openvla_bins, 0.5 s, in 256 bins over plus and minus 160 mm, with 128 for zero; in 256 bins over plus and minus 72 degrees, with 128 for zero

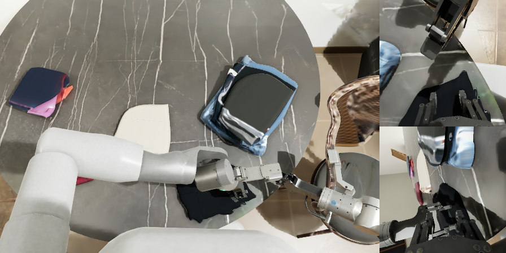R 242 142 805, -80 -31 51, 34 47 81, 40. L 162 176 837, 43 27 86, 15 92 -36, 40. Camera 880, 0 -38 -93

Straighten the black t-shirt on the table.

130 127 127 128 128 128 142 129 128 129 128 128 128 142
